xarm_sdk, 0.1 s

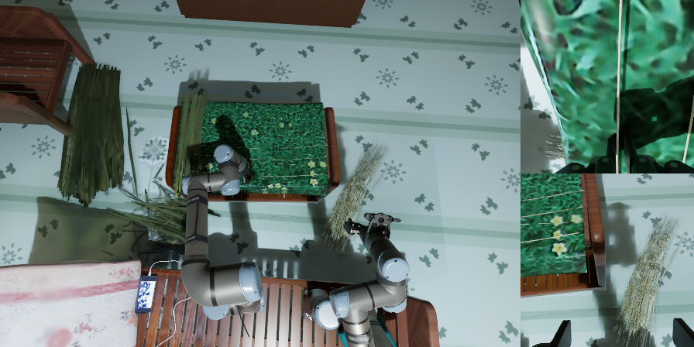R 373 -310 439, 50 -2 -86, -3 -100 0, 88. L 594 133 195, 1 -35 -94, 100 1 0, 12. Camera 232 66 1497, 27 2 -96, 8 -100 0
right.set_servo_cartesian([373.4, -310.0, 438.6, 179.7, -30.2, -1.9])
right.set_gripper_position(850)
left.set_servo_cartesian([594.3, 132.9, 195.2, 179.8, 20.4, 90.5])
left.set_gripper_position(116)

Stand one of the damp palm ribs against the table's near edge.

left.set_servo_cartesian([593.3, 133.9, 194.2, 180.3, 20.4, 90.7])
left.set_gripper_position(0)
